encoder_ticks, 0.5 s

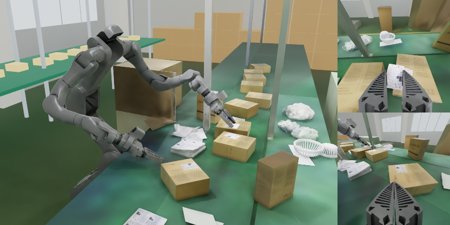R joints -87 -36 29 -113 23 -23 43, 454 -345 121, 72 44 -54, 53 -85 0, 0. L joints 23 15 13 -93 -45 68 30, 725 188 152, 71 -4 -71, -5 -100 0, 56. Camera 986 -1665 893, -33 88 -34, 94 35 0
1054,1644,2376,760,2306,1787,2541,0,2307,2222,2199,990,1535,2825,2394,56

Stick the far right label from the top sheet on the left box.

1102,1626,2394,881,2311,1831,2576,0,2338,2173,2139,977,1483,2809,2559,54
